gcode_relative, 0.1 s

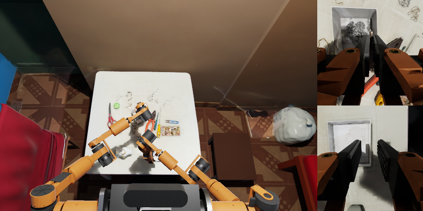R 305 9 82, -2 -22 -98, -100 8 0, 23. L 621 89 119, 30 0 -95, 42 -90 13, 4. Camera 29 6 1496, 42 -2 -91, 0 -100 2

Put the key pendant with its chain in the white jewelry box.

T1 G91 G1 X-0.4 Y0.1 Z0.2 A-0.2 B0.0 C-0.1 S24.8
T2 G91 G1 X0.0 Y0.0 Z0.0 A0.0 B0.0 C0.0 S3.2
